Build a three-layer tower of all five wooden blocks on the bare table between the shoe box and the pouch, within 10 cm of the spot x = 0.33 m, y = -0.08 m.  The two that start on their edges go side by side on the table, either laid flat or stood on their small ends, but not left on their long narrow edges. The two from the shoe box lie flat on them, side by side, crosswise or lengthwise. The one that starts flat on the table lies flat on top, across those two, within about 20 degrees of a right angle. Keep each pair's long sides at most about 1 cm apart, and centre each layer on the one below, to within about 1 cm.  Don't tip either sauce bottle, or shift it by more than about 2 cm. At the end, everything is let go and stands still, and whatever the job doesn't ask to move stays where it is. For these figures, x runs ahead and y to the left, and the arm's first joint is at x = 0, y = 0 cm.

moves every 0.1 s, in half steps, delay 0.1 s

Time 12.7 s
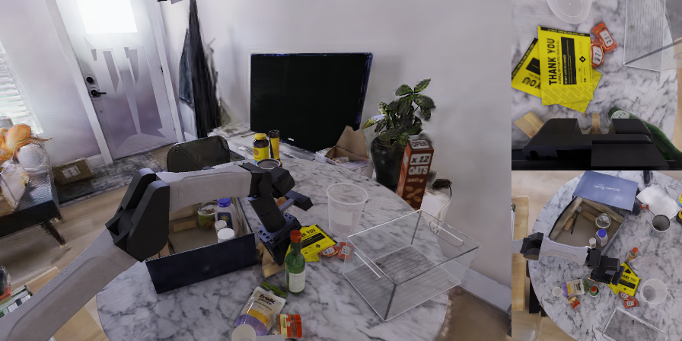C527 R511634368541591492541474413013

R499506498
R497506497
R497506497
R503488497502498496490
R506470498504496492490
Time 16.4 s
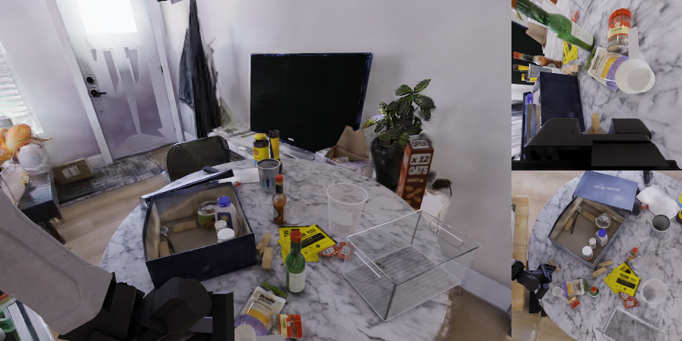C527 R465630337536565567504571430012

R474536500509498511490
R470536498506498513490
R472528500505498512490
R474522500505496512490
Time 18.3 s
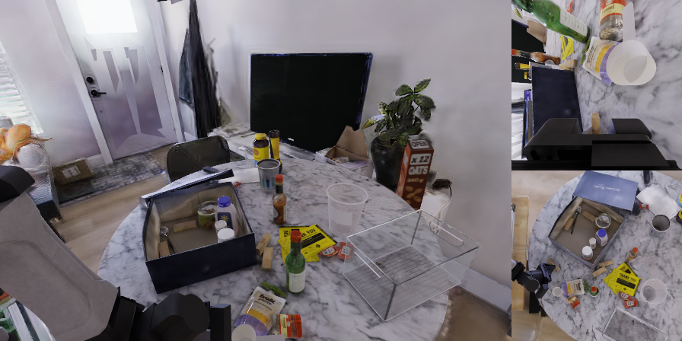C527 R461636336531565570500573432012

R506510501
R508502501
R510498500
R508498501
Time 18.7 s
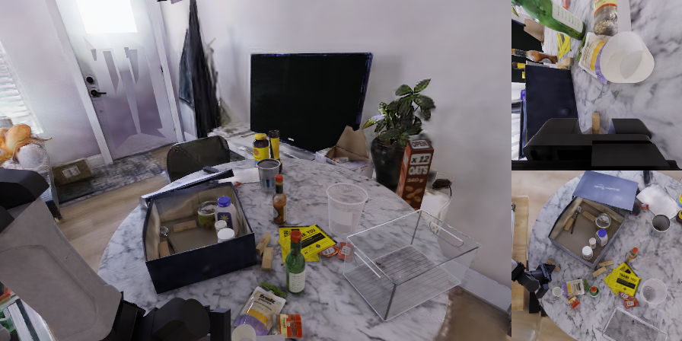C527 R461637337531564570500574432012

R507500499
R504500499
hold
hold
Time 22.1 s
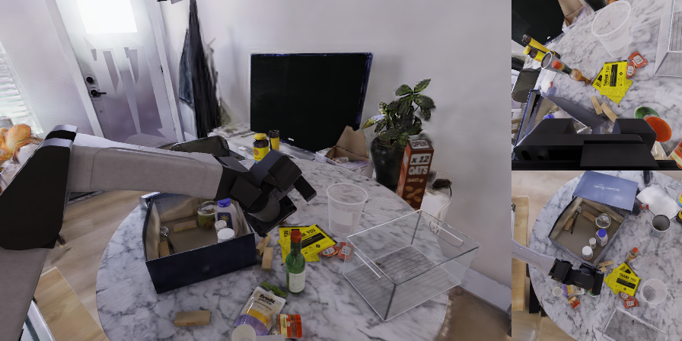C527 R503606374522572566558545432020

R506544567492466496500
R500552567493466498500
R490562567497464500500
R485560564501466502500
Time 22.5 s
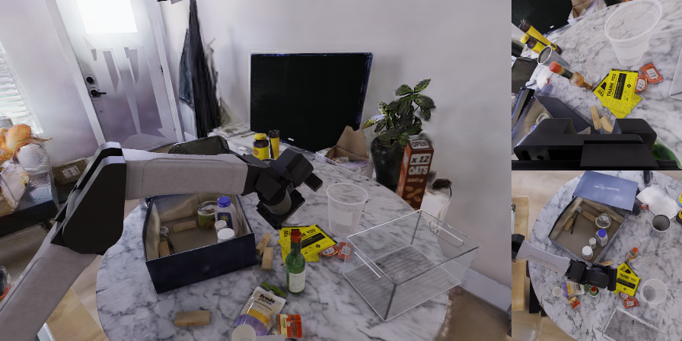C527 R509613384517573567569540439020

R480554558503468503500
R480540548503472503500
R476530540504476502500
R471524534504478502500
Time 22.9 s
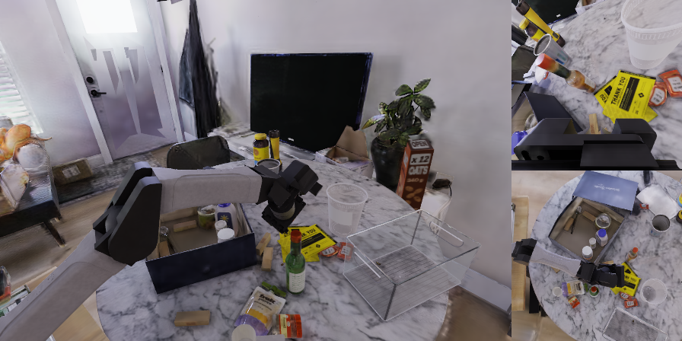C527 R510622390510572569575540448020

R471520531504480502500
R474520532503482500500
R476520530503484500500
R476518527503486500500
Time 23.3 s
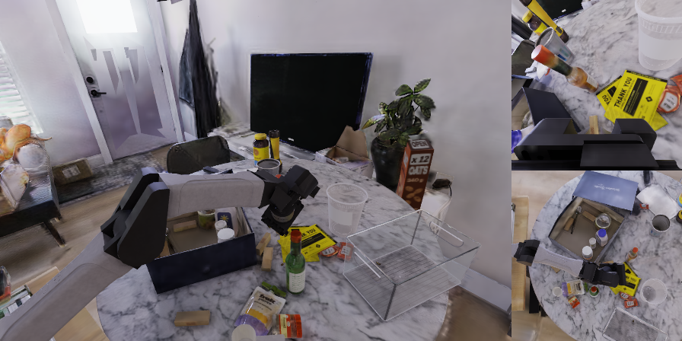C527 R508625392506571570578541452020

R478514531504486502500
R481514531504488499500
R483512530504488499500
R481508524503490500500
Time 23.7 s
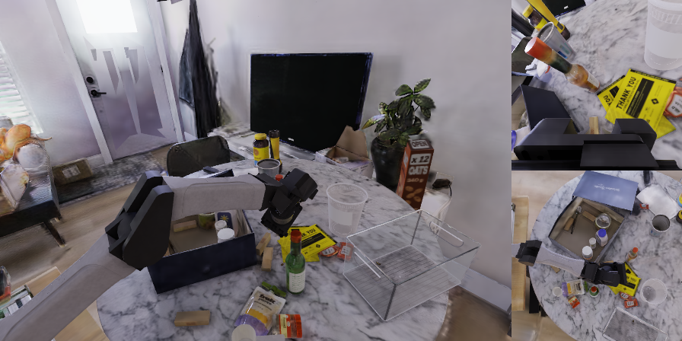C527 R508627393504571570579541454020

R481506524503490500500
R482506522503492500500
R484504521503492500500
R484504521503492500500
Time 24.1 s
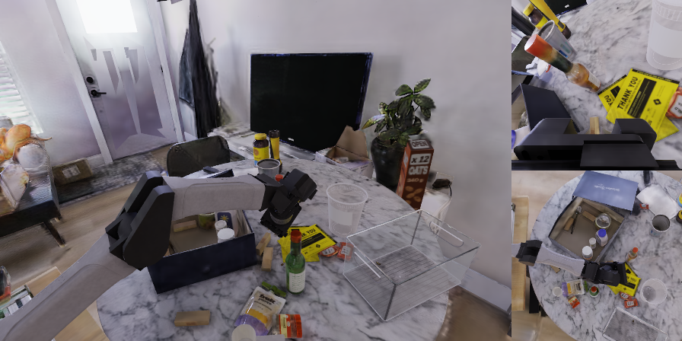C527 R507628393503571571579541455020

R487504519503492500500
R491500515
R498496507
R502494499
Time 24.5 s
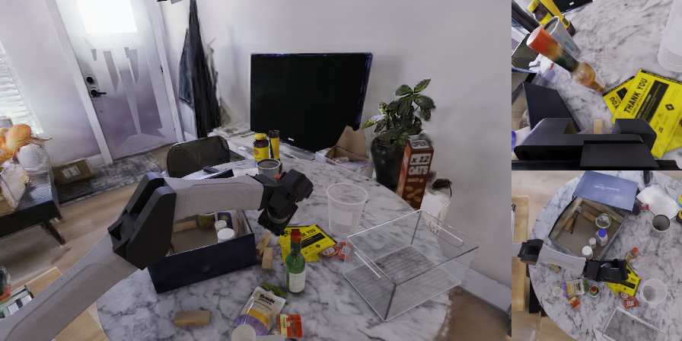C527 R505629396501570572581542459020

R503496495
R502498493
R502498493
R501500494
R501500494
R501500494
R501500494
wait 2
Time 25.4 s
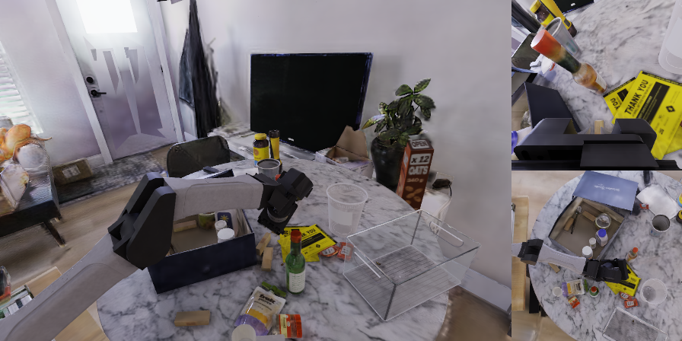C527 R505628396500570572581542459020

hold
hold
hold
R497514497496500501519
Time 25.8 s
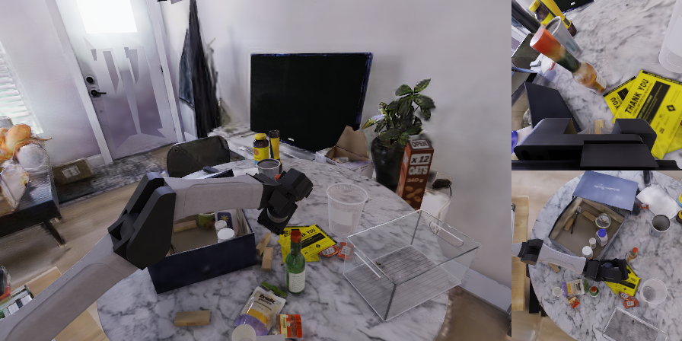C527 R505628396500570572581542459020

R496528495493498504519
R498532494493498504509
R498540494493498504500
R492546491491498505500
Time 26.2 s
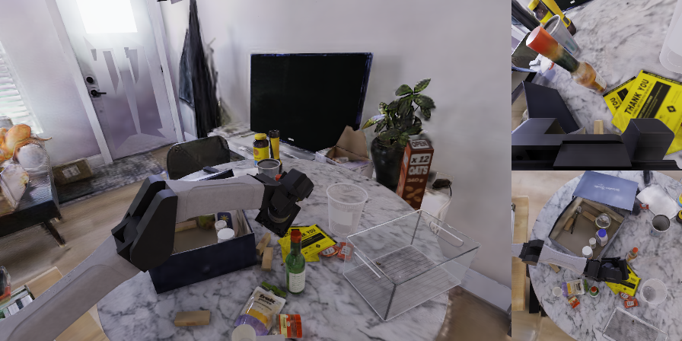C527 R505630396499571571581542459040

R495542494493498504500
R496536495491500502500
R500526497
R500524500
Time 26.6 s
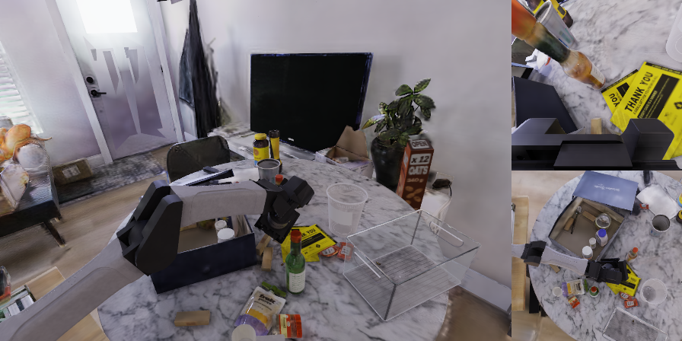C527 R504634395496572569580543459040

R500524503
R498530504
R498530504
R498530504
R498528504
R498528504
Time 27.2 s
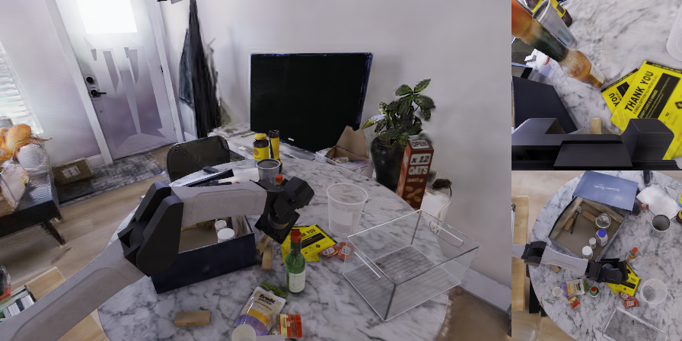C527 R504635395497573568580543458040

R498526504
R498518504
R500510503
R503504500
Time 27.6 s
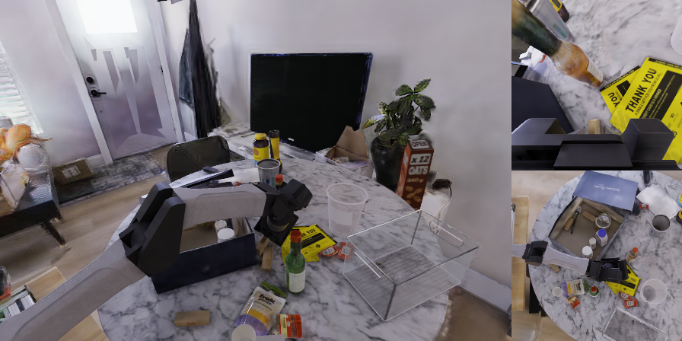C527 R503638396497574567581541458040

hold
hold
hold
hold
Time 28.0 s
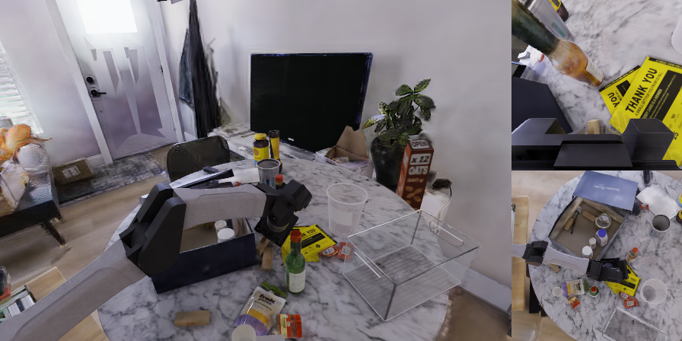C527 R503638396497574567581541458040

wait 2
R500496500503500500461
R500496500503500500461
R500496500501500502475
R499494498501500502489
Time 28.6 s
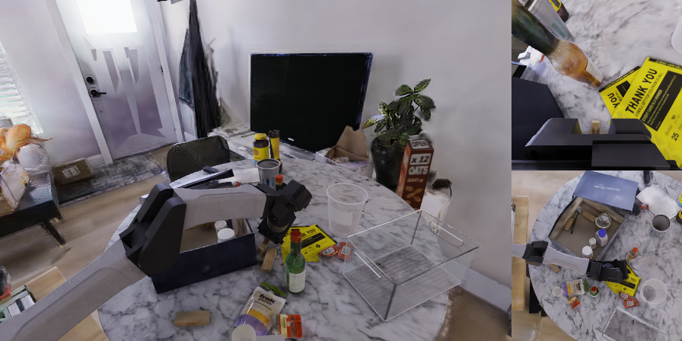C527 R504638396498574567581541458012

R499494498501500502489
R499492498501500502489
R499480498
R497468500
R497470500
R497470500
R497470500
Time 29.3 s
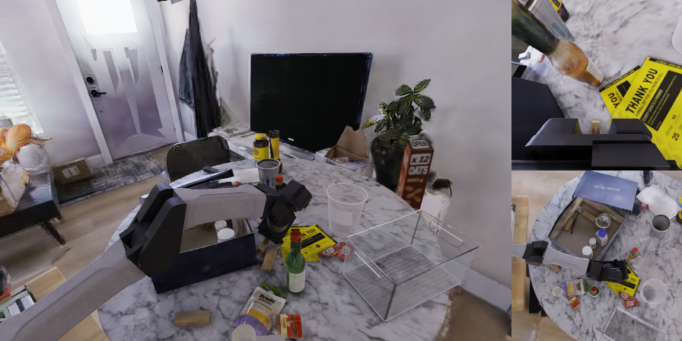C527 R503638396497574567581541458012

R498470501
R498470501
R498470501
R503474503
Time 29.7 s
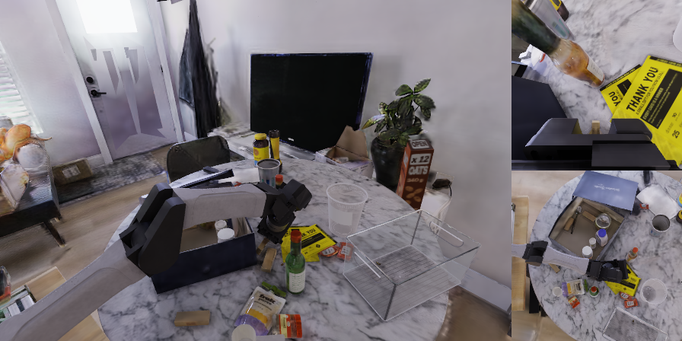C527 R503637396496574567580542458012

R503478503
R504478505
R505480506
R505482506
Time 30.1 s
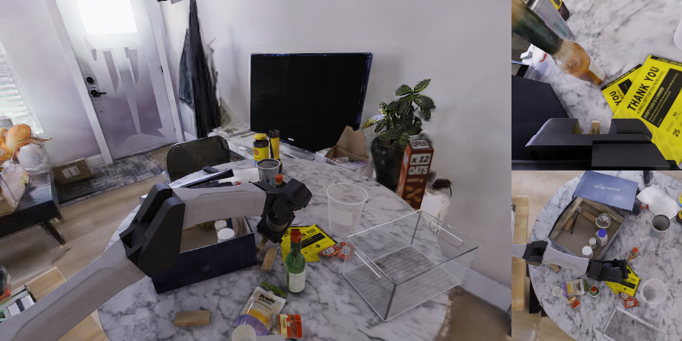C527 R502637396496574567580543458012

R505484503
R505484503
R505486503
R503490503
hold
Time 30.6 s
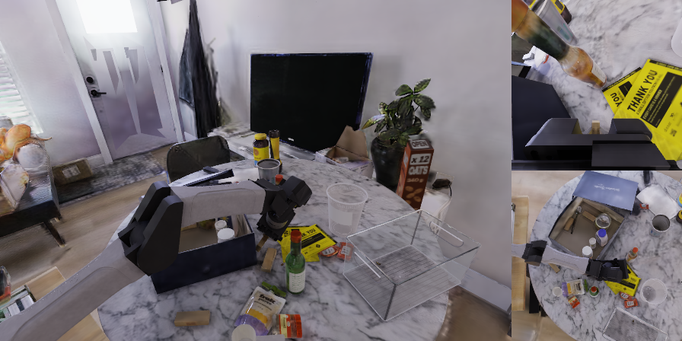C527 R503634396497574568581542458012

R501506502
R500508500
R500510500
R502510499
R500510500
R500508500
R500508500
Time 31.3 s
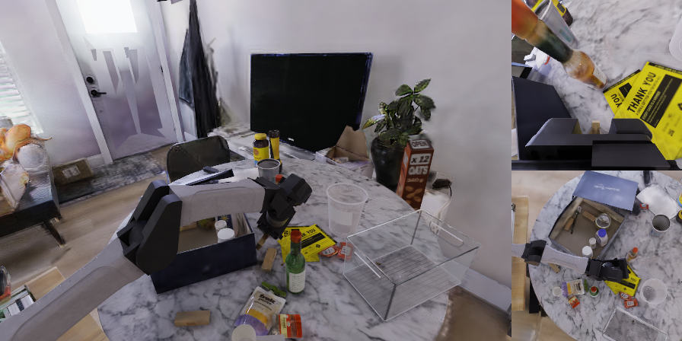C527 R503634396497573568581542458012

R499510498
R499510498
R501498502500500500490
R501488502502502499490
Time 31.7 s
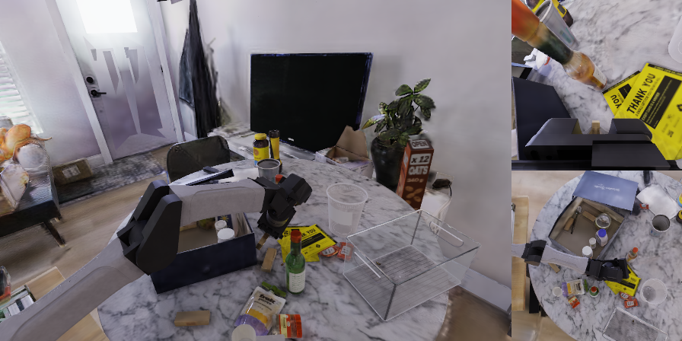C527 R503634397497573568581542459012

R504476505506504498490
R506464508507504496490
R514448504507506489490
R524432501506506482490
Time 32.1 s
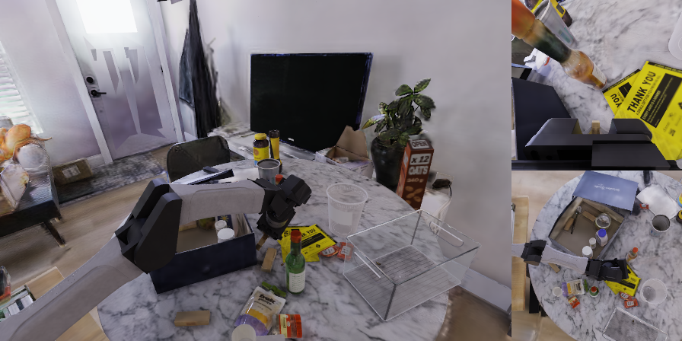C527 R503633397498572569580542458012

R534424488500508474490
R543426477495512468490
R546434462487514462490
R546444449481516461490
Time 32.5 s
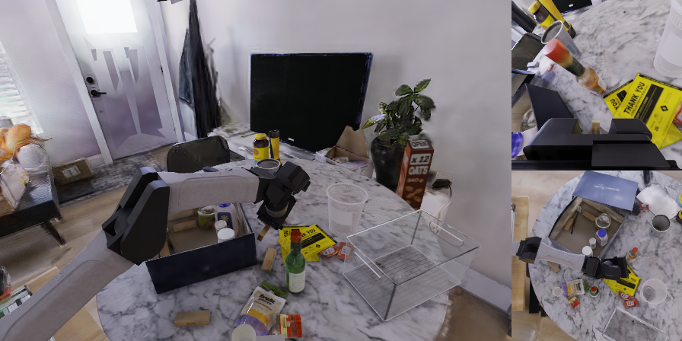C527 R506623396508572569583534455012

R542454445478518461490
R540460441478518464490
R529466438478520467490
R522468435479520468490
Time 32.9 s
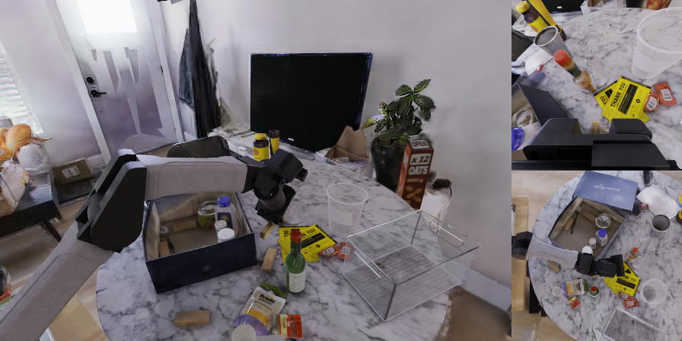C527 R508617389523575562583519447012

R505472424481524474490
R496472416484526477490
R486480413489530483490
R486488413494532489490
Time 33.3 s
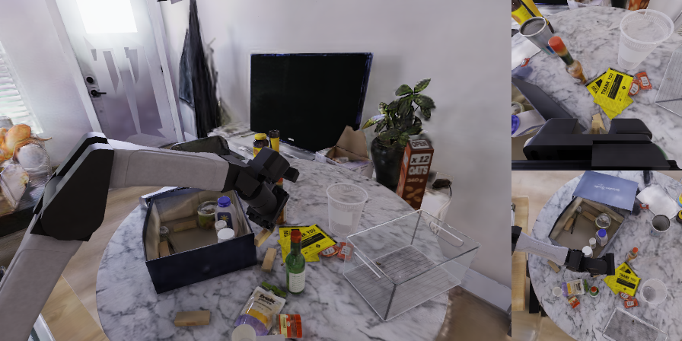C527 R503615377533578553578508439012

R491496422498532494490
R489508424503534500490
R483518426507534505490
R476522427509534508490
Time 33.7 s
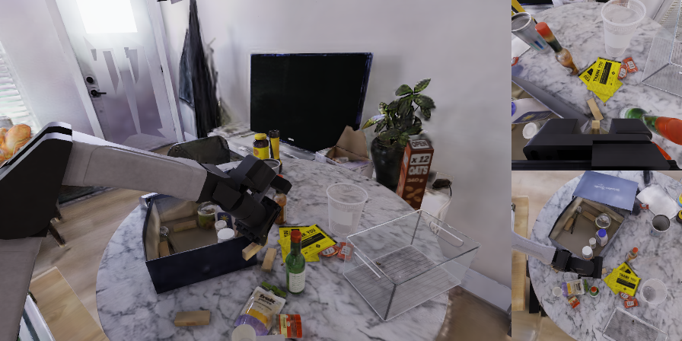C527 R498617365538579548569510428012

R473524429514534511490
R474520433520534512490
R480514447520530509490
R474512452524530511490
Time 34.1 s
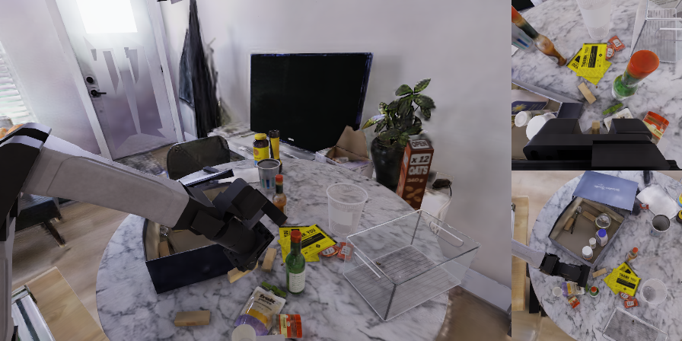C527 R491623353540580545554519418012

R468510454530530512490
R471506464526522510490
R468502461529524510490
R464498462533526509490
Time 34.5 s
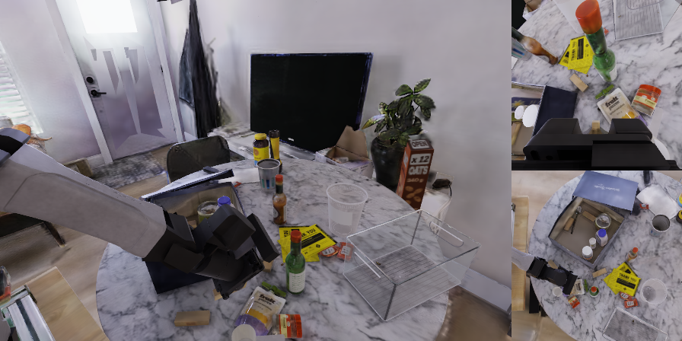C527 R485626345541578548540532414012

R469494471526520507490
R468494467530524509490
R467492465535526508490
R452498451539530510490
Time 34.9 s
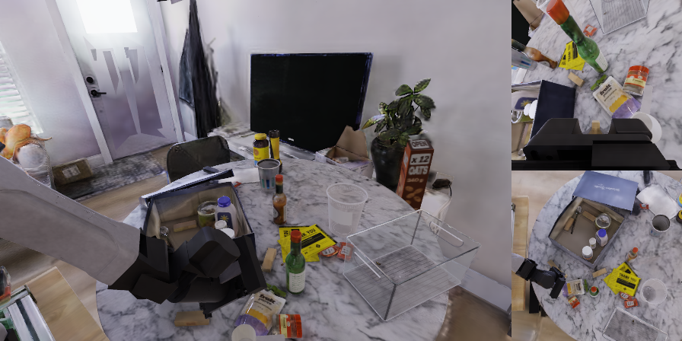C527 R478626338544572553527546416012

R448502447542532510490
R471496474531520503490
R476494481530518502490
R485490484529516497490
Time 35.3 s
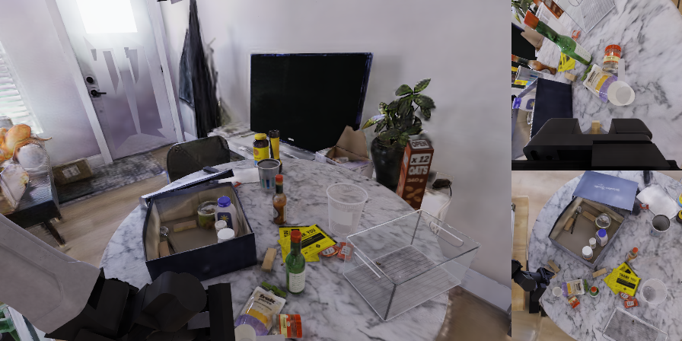C527 R470628330548567557511560421012

R482492484524514498490
R483502483520514499490
R487504490519510498490
R487506490519510498490
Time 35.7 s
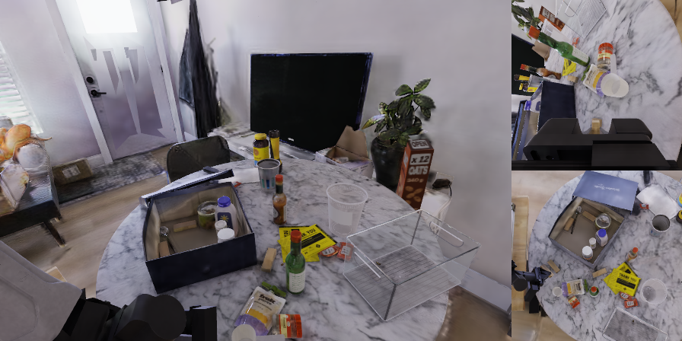C527 R467629327553560560505568427012

R491506492514508499490
R496510498510504500490
R498518504506502501490
R494526505504502505490
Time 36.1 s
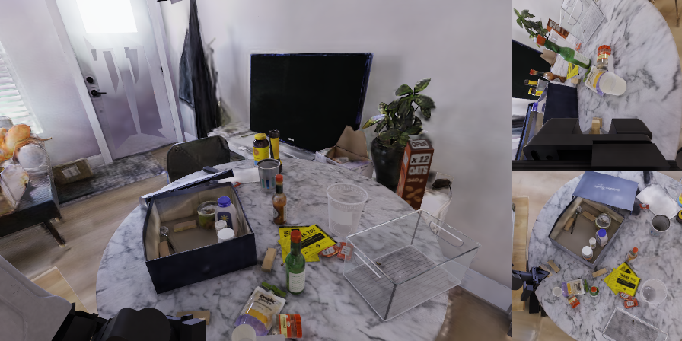C527 R466628326556555562505572431012

R490532503502504506490
R490530503502504506490
R493526501501504504490
R494520499
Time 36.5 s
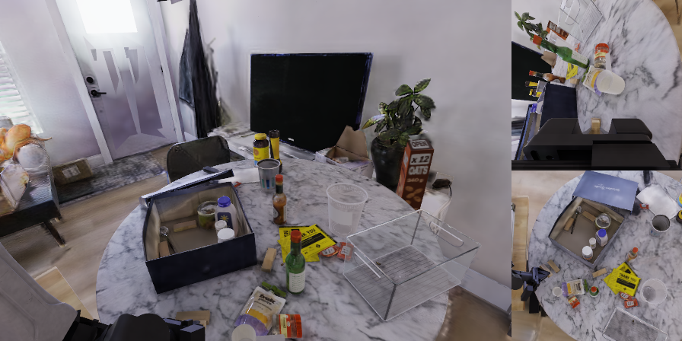C527 R466631326557554562503574432012

R496516501
R494516499
R492520499498500507490
R489522499498500510490
